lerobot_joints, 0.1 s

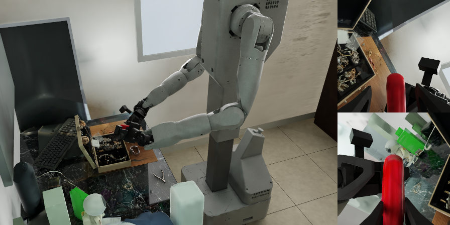R joints -6 -9 24 71 -55 -17 35, 596 43 179, 58 82 -1, 47 -35 -81, 24. L joints 17 19 -22 -66 46 41 49, 632 64 201, 29 -93 -22, -47 -34 82, 54. Torso joints -123. Base. Camera 901 1523 1304, -28 -78 -56, -94 34 0
{"right_j1.pos": -6.4, "right_j2.pos": -9.4, "right_j3.pos": 23.8, "right_j4.pos": 71.1, "right_j5.pos": -54.9, "right_j6.pos": -16.7, "right_j7.pos": 34.7, "right_grip.pos": 26, "left_j1.pos": 17.1, "left_j2.pos": 19.2, "left_j3.pos": -21.8, "left_j4.pos": -66.1, "left_j5.pos": 46.2, "left_j6.pos": 40.8, "left_j7.pos": 48.9, "left_grip.pos": 60, "t1.pos": -122.6, "forward.pos": 0.0, "left.pos": 0.0, "turn_left.pos": 0.0}

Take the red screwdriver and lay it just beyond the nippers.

{"right_j1.pos": -6.4, "right_j2.pos": -9.4, "right_j3.pos": 23.8, "right_j4.pos": 71.1, "right_j5.pos": -54.9, "right_j6.pos": -16.7, "right_j7.pos": 34.7, "right_grip.pos": 0, "left_j1.pos": 18.0, "left_j2.pos": 19.4, "left_j3.pos": -24.8, "left_j4.pos": -65.6, "left_j5.pos": 49.0, "left_j6.pos": 39.7, "left_j7.pos": 47.7, "left_grip.pos": 61, "t1.pos": -122.6, "forward.pos": 0.0, "left.pos": 0.0, "turn_left.pos": 0.0}
